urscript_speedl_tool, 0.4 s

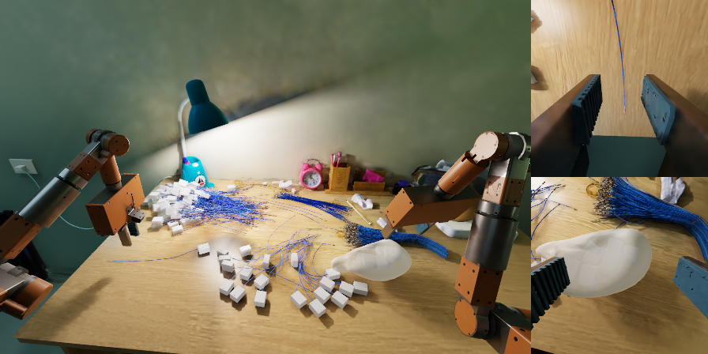R 348 417 498, -8 93 37, 98 1 19, 88. L -381 481 550, 0 100 0, -6 0 -100, 33. Base. Camera 574, 0 47 88, 100 0 0

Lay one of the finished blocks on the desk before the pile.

speedl(in_tool([0.000, 0.000, 0.000, 0.00, 0.00, 0.00]), a=5) # right
rq_move(0) # right
speedl(in_tool([0.000, 0.000, 0.000, 0.00, 0.00, 0.00]), a=5) # left
rq_move(161) # left
set_base([0.045, -0.018, 0.024])
